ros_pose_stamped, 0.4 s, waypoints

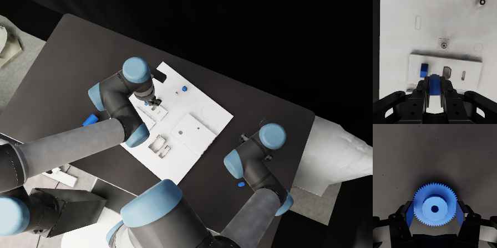R 521 -401 33, 0 0 -100, -30 -95 0, 52. L 542 42 74, -1 0 -100, -17 -98 0, 12. Camera 269 -231 1130, 22 9 -97, 39 -92 0
right_pose: {position: {x: 0.5211, y: -0.4006, z: 0.0328}, orientation: {x: 0.989, y: -0.151, z: -0.002, w: 0.000}}
right_gripper: {position: 0.0520}
left_pose: {position: {x: 0.5416, y: 0.0416, z: 0.0737}, orientation: {x: -0.996, y: 0.087, z: 0.003, w: 0.001}}
left_gripper: {position: 0.0118}

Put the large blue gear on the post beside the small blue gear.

right_pose: {position: {x: 0.5211, y: -0.4006, z: 0.0328}, orientation: {x: 0.989, y: -0.151, z: -0.003, w: 0.000}}
right_gripper: {position: 0.0523}
left_pose: {position: {x: 0.5374, y: 0.0226, z: 0.0792}, orientation: {x: -0.989, y: 0.148, z: 0.000, w: -0.001}}
left_gripper: {position: 0.0000}
